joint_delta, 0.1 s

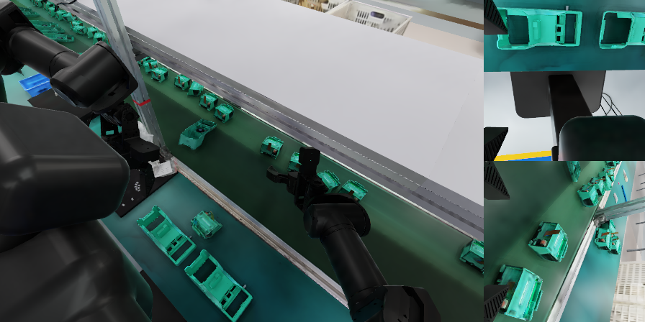R joints -61 -45 83 -88 -74 15 6, 587 -32 63, 49 68 -55, 74 -65 -15, 103. L joints -130 68 -117 -151 92 70 -38, 117 160 190, -43 -23 -87, -90 2 44, 108. Camera 91 -263 764, 47 41 -78, 66 -76 0

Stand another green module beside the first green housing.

R511542449508456559365499 L500500500500500500500499
